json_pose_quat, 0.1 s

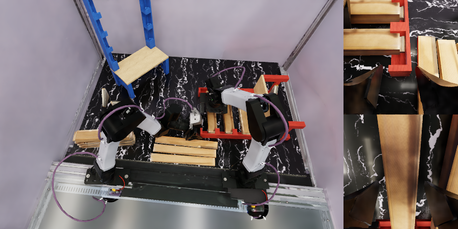R 342 -182 20, 38 0 -92, -1 -100 -1, 81. L 220 -119 35, -2 -95 -30, -100 2 0, 55. Camera -193 -1 899, 51 3 -86, 3 -100 -1
{"right": {"position": [0.342, -0.182, 0.020], "rotation": [0.002, -0.981, 0.006, -0.194], "gripper": 0.081}, "left": {"position": [0.220, -0.119, 0.035], "rotation": [0.423, 0.565, -0.576, 0.412], "gripper": 0.055}}

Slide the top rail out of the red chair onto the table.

{"right": {"position": [0.342, -0.182, 0.018], "rotation": [-0.001, -0.981, 0.004, -0.195]}, "left": {"position": [0.219, -0.118, 0.031], "rotation": [0.422, 0.569, -0.575, 0.409], "gripper": 0.056}}
